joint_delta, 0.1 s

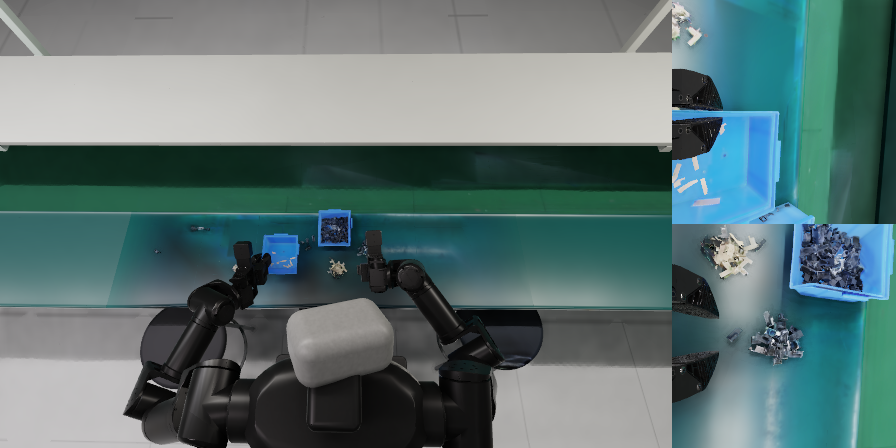R joints -20 -24 33 -104 -94 57 -75, 424 -100 65, 39 3 -92, 8 -100 0, 33. L joints 8 41 -9 -118 66 42 35, 460 265 85, 70 -6 -71, -1 -100 8, 5. Camera 33 -15 1297, 41 2 -91, 1 -100 -2

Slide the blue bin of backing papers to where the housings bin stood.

R491502502512497506505501 L446507499559500513463495
